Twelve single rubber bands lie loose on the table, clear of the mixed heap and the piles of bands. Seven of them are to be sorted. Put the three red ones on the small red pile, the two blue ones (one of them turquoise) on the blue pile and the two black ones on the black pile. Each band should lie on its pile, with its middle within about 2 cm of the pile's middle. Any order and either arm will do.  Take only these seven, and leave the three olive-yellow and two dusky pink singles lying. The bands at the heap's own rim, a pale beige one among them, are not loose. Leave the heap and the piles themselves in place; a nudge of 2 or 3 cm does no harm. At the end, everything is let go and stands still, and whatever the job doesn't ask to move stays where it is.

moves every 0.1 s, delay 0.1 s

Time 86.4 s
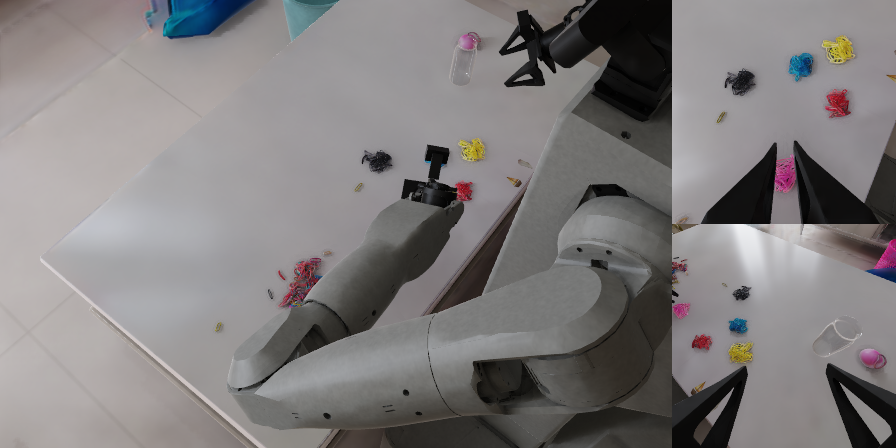C559 R593765512425567501501500600089e705656473 L545786440501579561599510486020e483725319

L471504476498491500500e502502465
L469500480499491500500e503502467
L472502478499492500500
L473505475498492500500
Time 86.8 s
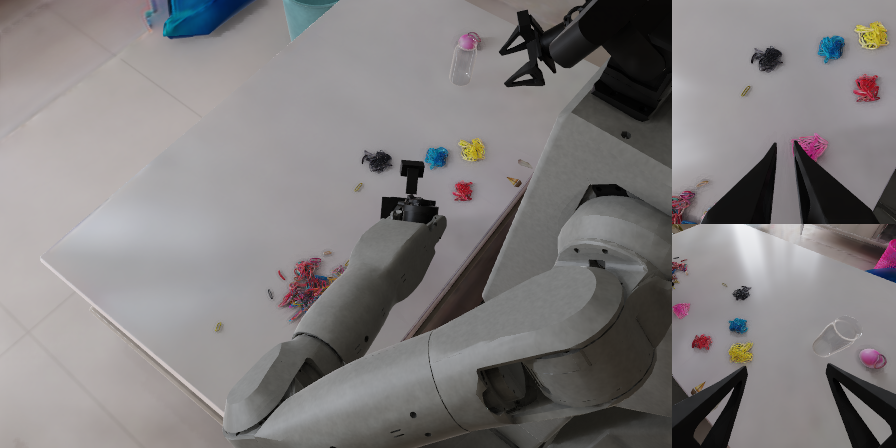C559 R593765512425567501501500600089e705656473 L533787431494580559600509498020e483725307

L471502478498491499500
L469499480499491500500
L469500479499491500500
L470501479499491500500e502495473
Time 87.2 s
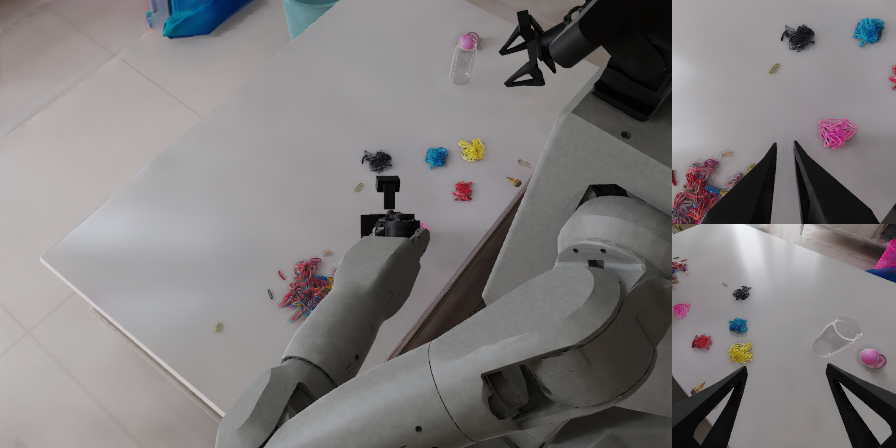C559 R593765512425567501501500600089e705656473 L521787423487581557599509509020e481722297

L471503478498491499500e503496473
L473504476498492499500
L473503476498492499500
L470501478497492500500
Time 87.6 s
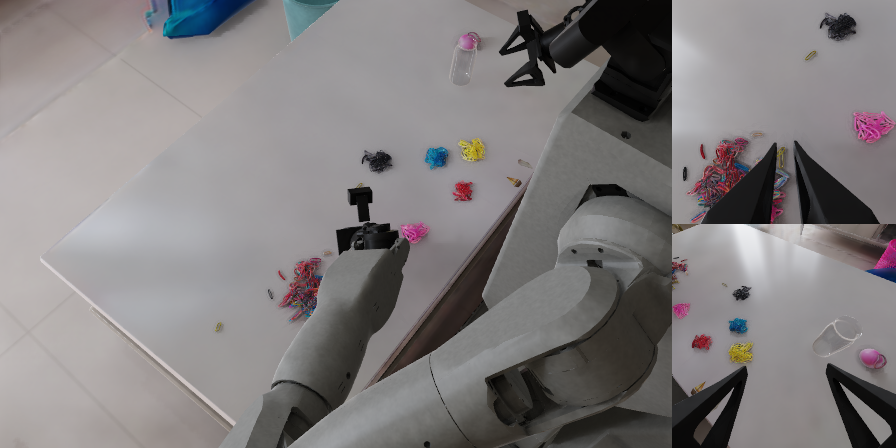C559 R593765512425567501501500600089e705656473 L509788415481582554597509521020e481720287

L469500479495492499500
L470501479493492498500
L469501479491492498500e499493490
L470500480489493497500e497493494
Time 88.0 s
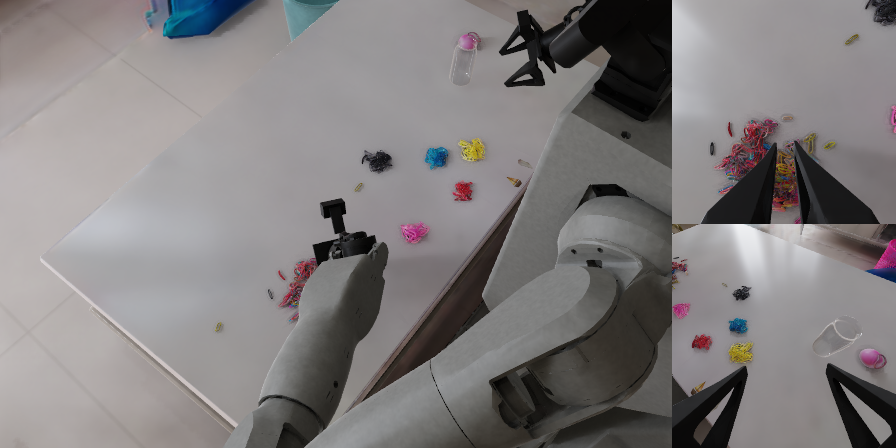C559 R593765512425567501501500600089e705656473 L498788407478587545595509531020e480716282

L471500481489493496500
L476502482490494496500
L476500485492495497500
L477499488493496498500e488483503
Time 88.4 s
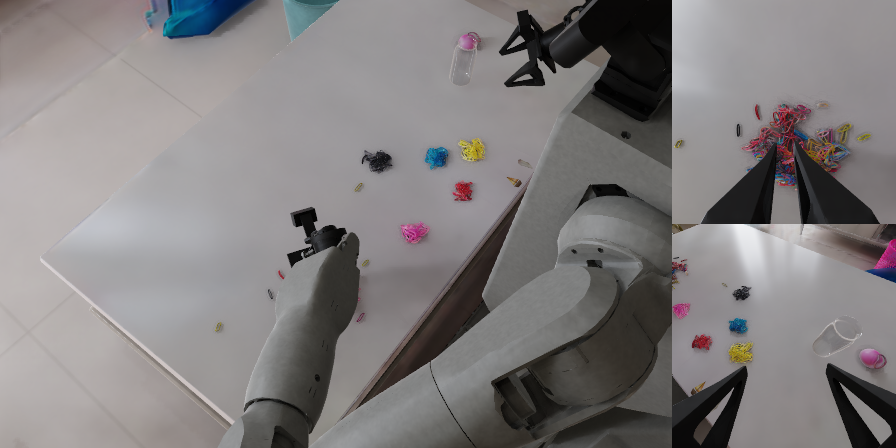C559 R593765512425567501501500600089e705656473 L488789399480593529592508538020e479713280

L478500488494496498500e486480504
L476497491497498500500
L474496493
L478500491
